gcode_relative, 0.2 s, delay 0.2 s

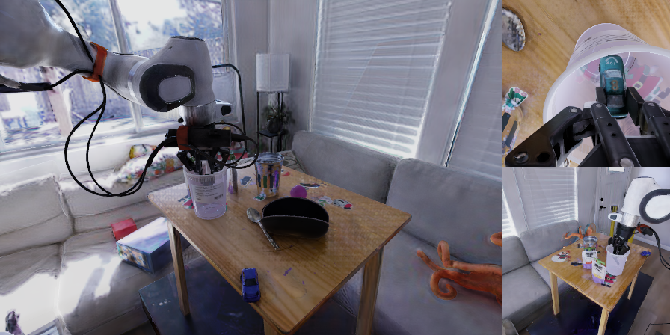R 494 85 102, 13 11 -98, -71 71 -1, 27. Camera 133 -456 400, 64 66 -39, 71 -71 -2

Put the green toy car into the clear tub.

G91 G1 X1.0 Y0.7 Z-0.5 A0.0 B-0.3 C0.1 S40.3
